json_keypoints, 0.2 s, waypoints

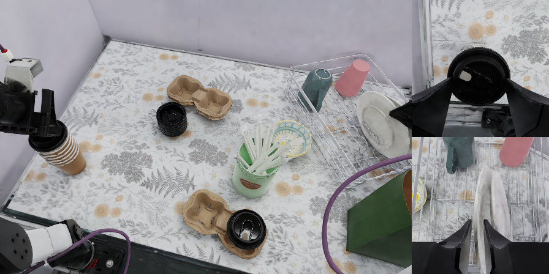R 482 -383 198, 71 50 -50, 56 -83 -5, 14. L 228 438 201, 54 2 -84, 10 -99 4, 70. Camera -31 -23 750, 51 13 -85, 24 -97 0
{"right": {"points": [397.0, -443.5, 258.0, 472.3, -369.4, 198.6, 491.0, -397.4, 197.0]}, "left": {"points": [163.9, 435.7, 302.1, 232.7, 393.3, 202.7, 224.0, 482.8, 199.2]}}

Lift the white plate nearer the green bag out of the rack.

{"right": {"points": [395.5, -442.6, 251.6, 470.8, -368.7, 192.1, 489.2, -396.1, 190.4]}, "left": {"points": [164.0, 435.6, 302.1, 232.7, 394.1, 202.7, 224.2, 481.6, 199.2]}}
